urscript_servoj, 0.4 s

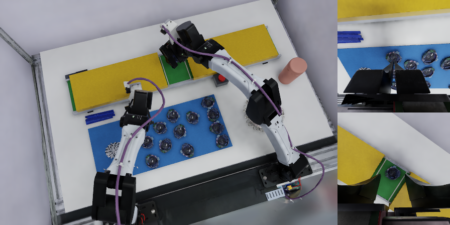R joints 26 145 134 -34 -5 -5, 565 -18 85, 60 38 -70, 54 -84 0, 77. L joints -24 97 61 -29 -10 -22, 337 178 51, 46 0 -89, 0 -100 0, 2. Camera 44 151 1052, 28 -8 -96, -27 -96 0
servoj([0.4516, 2.5227, 2.3316, -0.5973, -0.0845, -0.0857]) # right
rq_move(32) # right
servoj([-0.4249, 1.6869, 1.0707, -0.5004, -0.1817, -0.3834]) # left
rq_move(249) # left

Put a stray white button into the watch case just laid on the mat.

servoj([0.4541, 2.5188, 2.2059, -0.4826, -0.0795, -0.0823]) # right
servoj([-0.4245, 1.7217, 1.0209, -0.4334, -0.1765, -0.3760]) # left
rq_move(255) # left
